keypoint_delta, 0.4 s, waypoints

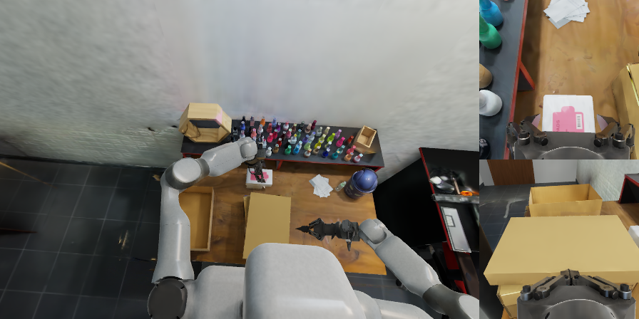R 280 1113 195, -81 57 12, 14 0 99, 0. L 156 1179 488, 42 90 -3, -7 0 -100, 89. Camera 1296, 2 90 44, 100 -2 0

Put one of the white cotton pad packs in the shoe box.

R500500500 L509530499
